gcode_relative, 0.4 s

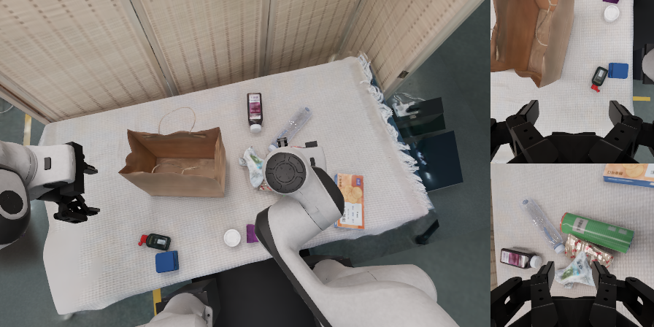R 369 -155 266, 32 -23 -92, -94 3 -34, 47. L 355 321 400, 1 -16 -99, -100 0 -2, 85. Camera 153 12 1008, 30 -7 -95, -21 -98 0

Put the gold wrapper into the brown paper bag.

T1 G91 G1 X-17.1 Y19.5 Z-44.8 A-5.7 B-8.9 C-1.1 S47.0
T2 G91 G1 X35.3 Y44.7 Z15.2 A-8.7 B-0.4 C0.4 S85.0
